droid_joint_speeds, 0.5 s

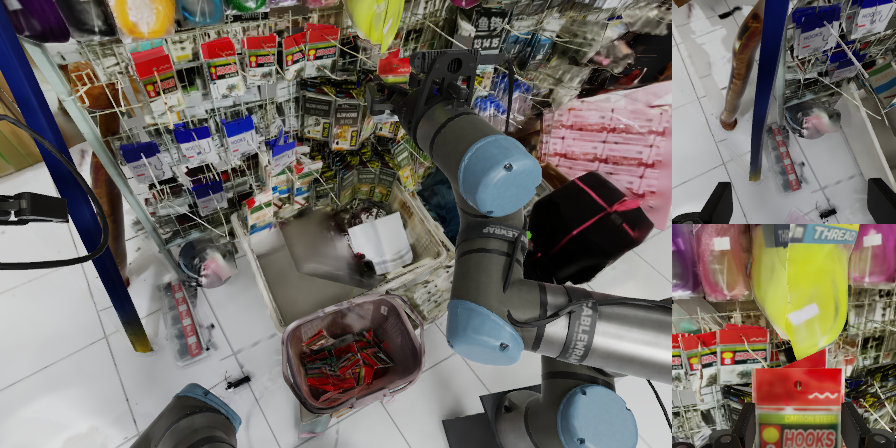R joints -28 -81 -114 -15 35 26, 541 -104 874, 96 5 -27, 5 -100 0, 59. L joints -46 -55 -110 -86 71 41, 375 442 795, 46 -3 -89, -1 -100 3, 88. Camera 53 112 1229, 52 -17 -84, -17 -98 9

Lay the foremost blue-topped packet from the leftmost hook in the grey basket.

[0.04, 0.09, 0.01, -0.26, 0.00, 0.14, 0.15, -1.00, -0.02, -0.89, 1.75, 0.69, -1.41, 0.36]
